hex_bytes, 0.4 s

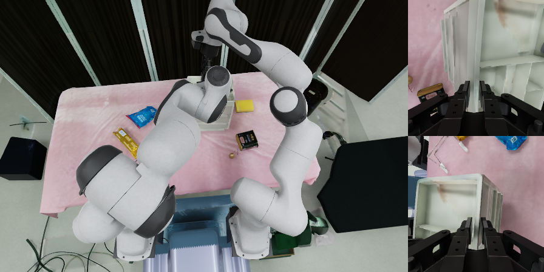R 8 850 755, -21 88 -43, -14 41 90, 13. L 70 857 620, 6 93 37, -6 -37 93, 14. Camera 1145, 1 88 47, 100 -1 0

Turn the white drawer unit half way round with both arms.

7AE88B93E8027FB7FEFFF8157789527FA8017F6FFF
